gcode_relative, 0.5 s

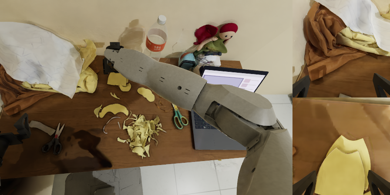R 667 -134 62, 34 0 -94, -1 -100 -1, 73. L 439 248 130, 92 1 -39, 1 -100 -1, 89. Camera 274 -135 693, 33 -19 -92, -13 -98 15

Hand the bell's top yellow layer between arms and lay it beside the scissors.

T1 G91 G1 X1.6 Y-1.4 Z-9.1 A0.0 B2.5 C-0.1 S90.0
T2 G91 G1 X0.0 Y0.0 Z0.0 A0.0 B0.0 C0.0 S89.9
